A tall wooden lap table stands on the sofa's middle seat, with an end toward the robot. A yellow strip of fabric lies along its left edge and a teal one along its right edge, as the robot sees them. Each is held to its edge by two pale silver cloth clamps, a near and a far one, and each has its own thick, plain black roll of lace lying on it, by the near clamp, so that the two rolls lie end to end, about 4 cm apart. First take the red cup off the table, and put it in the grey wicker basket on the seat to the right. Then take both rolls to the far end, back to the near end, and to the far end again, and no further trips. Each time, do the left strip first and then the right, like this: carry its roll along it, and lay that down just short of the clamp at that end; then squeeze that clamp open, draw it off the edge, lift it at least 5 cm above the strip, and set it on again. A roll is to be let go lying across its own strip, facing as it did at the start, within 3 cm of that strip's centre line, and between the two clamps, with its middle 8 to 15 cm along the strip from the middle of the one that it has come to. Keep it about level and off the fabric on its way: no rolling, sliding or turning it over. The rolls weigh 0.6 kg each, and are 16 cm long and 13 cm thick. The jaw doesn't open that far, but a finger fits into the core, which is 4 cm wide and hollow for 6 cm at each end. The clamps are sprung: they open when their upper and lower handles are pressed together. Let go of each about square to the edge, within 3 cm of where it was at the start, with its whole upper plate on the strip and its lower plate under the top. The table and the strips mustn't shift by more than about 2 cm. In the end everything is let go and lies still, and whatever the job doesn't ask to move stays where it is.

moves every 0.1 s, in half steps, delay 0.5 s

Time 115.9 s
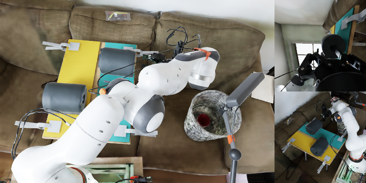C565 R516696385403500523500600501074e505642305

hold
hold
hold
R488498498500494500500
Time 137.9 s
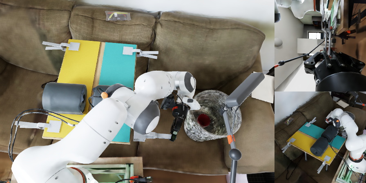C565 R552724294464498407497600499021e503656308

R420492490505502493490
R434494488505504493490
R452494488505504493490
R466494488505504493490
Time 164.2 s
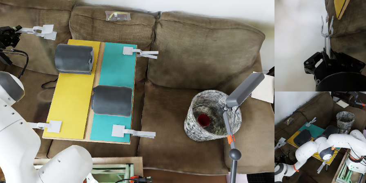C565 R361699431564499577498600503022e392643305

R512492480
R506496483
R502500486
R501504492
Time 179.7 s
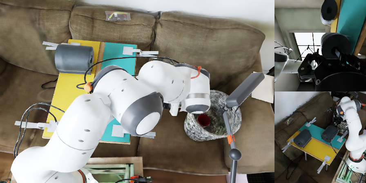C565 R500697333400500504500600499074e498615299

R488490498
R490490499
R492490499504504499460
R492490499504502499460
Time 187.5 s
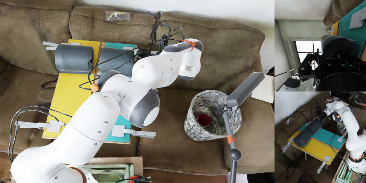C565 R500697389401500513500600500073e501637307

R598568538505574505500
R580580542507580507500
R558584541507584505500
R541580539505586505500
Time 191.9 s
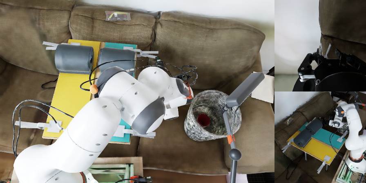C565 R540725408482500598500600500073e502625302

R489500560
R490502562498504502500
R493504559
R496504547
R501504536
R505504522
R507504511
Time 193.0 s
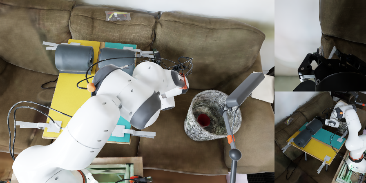C565 R536725421482500598501600500073e499627305

R500500500500500500460
R498500500500500500460
R498500500500500500460
R498498500500500500460
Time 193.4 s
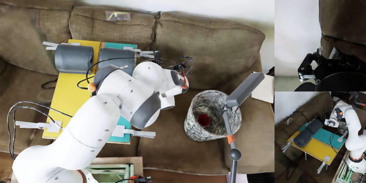C565 R537725422483500599500600500065e499628306

R500496500500500500467
R500494500500500500474
R514494498500500500478
R528494496500500500479
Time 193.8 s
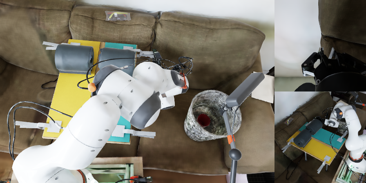C565 R537726422483501599500600499033e499629306

R559494490500502500479
R587496487498504500479
R607500484
R615502483498504500490
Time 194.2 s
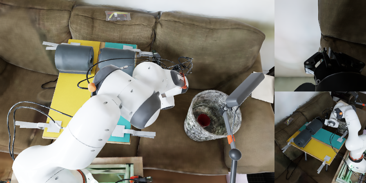C565 R537726422483500599500600499021e500629306

R609504484
R601504487
R576488492498498500490
R554474495
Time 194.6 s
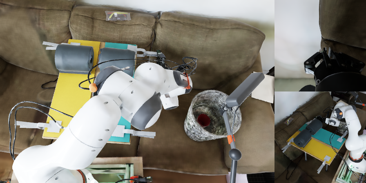C565 R548724421487501599500600499021e501630305

R522436499
R498402500498494500490
R484384498498494500490
R475376493496494501490
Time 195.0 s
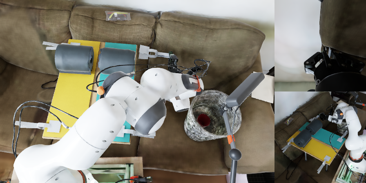C565 R564723418490501599500600499021e505634303

R468402486494494501490
R465430480494496501490
R467464478494496501490
R471488477494496501490
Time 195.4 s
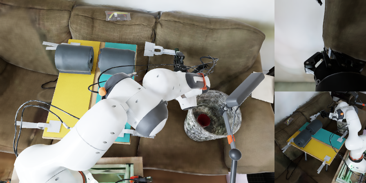C565 R568710421489499599500600501021e505630301

R475500479494496501490
R479502480494496501490
R480498482494496501490
R482496484496496501490
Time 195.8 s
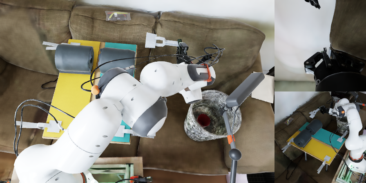C565 R567698421488499599500600501021e503623300

R486492486
R491492489
R497494492
R501498496
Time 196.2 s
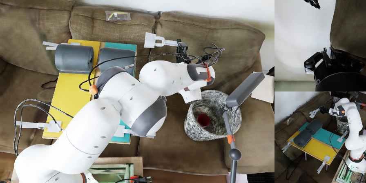C565 R566699420488500599500600500021e502621299

hold
hold
hold
hold
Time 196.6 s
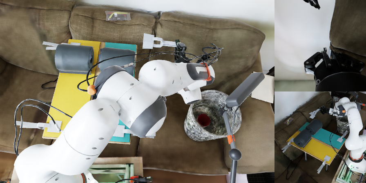C565 R564698419486501599500600499021e502619299

hold
hold
hold
hold
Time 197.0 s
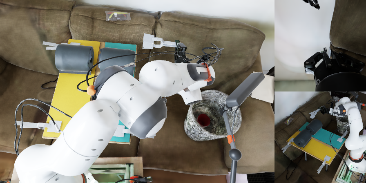C565 R564698418487501599499600499021e502619298

hold
hold
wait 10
R502512498
R504526498
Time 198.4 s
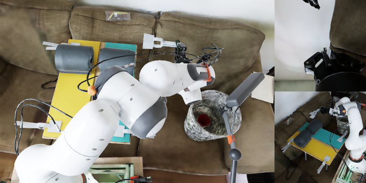C565 R564698419487501599499600499021e502619298

R510562497
R518594496500500502490
R518616498
R516624500
R499600504
R485572508506498499490
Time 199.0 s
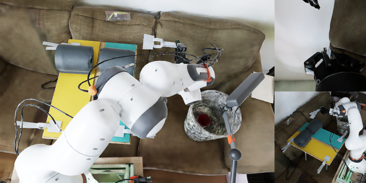C565 R565703418487502599498600498021e503623299

R455534514508498497490
R433508515508498497490
R417492515508496497490
R407490510506498497490
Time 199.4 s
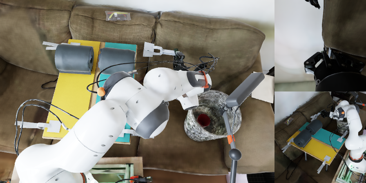C565 R566720417487504599497600495021e506631301

R402488504506498497490
R399484499
R409482496504500498490
R420480490
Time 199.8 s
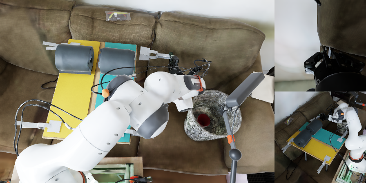C565 R559726420484502599496600497021e507637302

R438480488501500496490
R448480485
R462480485
R474480485
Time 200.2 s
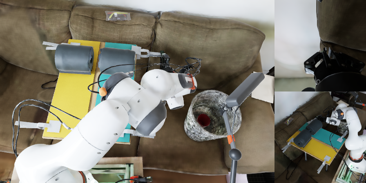C565 R546727423482500598496600499021e505635303

R482482484
R486482486
R486482486
R486482486
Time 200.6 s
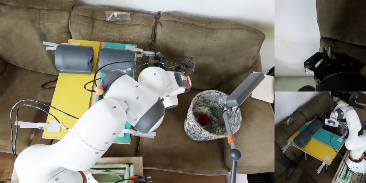C565 R539727424481500598497600499021e503633304

R486486486
R486496488
R489502489
R493506493
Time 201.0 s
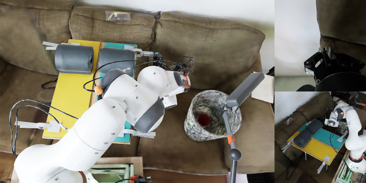C565 R539726423481500598497600499021e503631304

R499508496
R502506500
R504504503
R502502504
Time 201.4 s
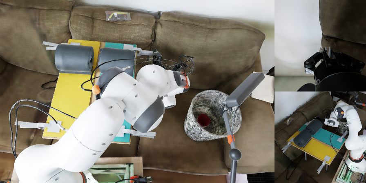C565 R537724422482500598498600500021e502629303

R503502506
R503502506
R502502504
R502502504
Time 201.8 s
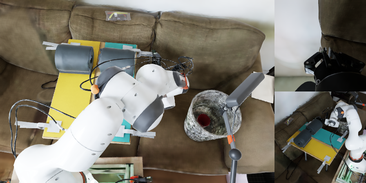C565 R537725421482500598498600499021e502628303

R502502504
R502502504
R502502504
R502504504
R502504502
R500506502
R500506502
R500504502
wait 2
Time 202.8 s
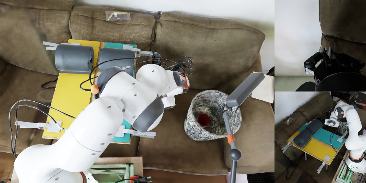C565 R537724421482500598499600500021e502628304

hold
hold
R500498500500500502540
R500498500500500502540
R500500500500500502540
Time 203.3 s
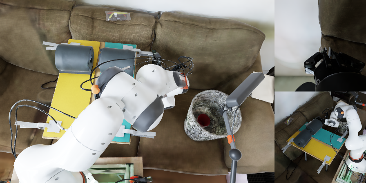C565 R537725422482500598499600500021e502629304

R500500500500500500540
R500500498500500500534
R500500498500500500525
R502500486500500500517
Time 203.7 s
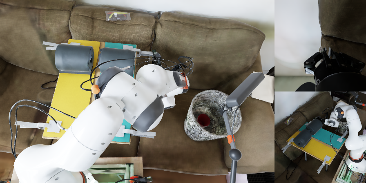C565 R537725422482500598498600500031e502629304

R504500471500500500508
R511502442
R513502414
R516488403
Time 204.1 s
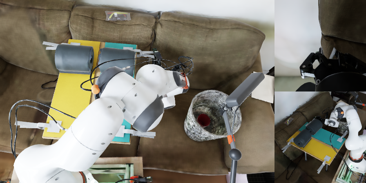C565 R537725422482500598498600500066e502629304

R514472405
R516432421
R518398433497496494500
R515380448496496497500
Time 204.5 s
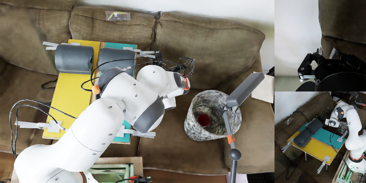C565 R540726417483499599496600501074e503628302

R515376456496496497500
R505402463494498499500
R498432468494498499500
R488468471492498499500
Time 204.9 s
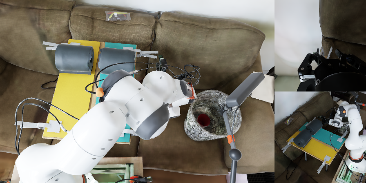C565 R546718408483497599497600502074e504622297

R485492476492498499500
R485504478492498499500
R487506479492498497500
R489502479492498497500
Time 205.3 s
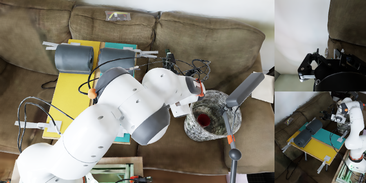C565 R550703406483496598497600504074e503614294

R490502481492500497500
R492498483494500497500
R494496487
R495496493
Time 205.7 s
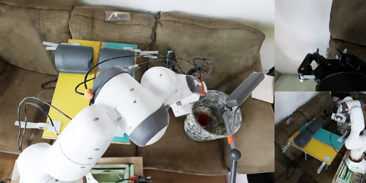C565 R549702405482496598497600503074e502612292

hold
hold
R500504502
R501504504
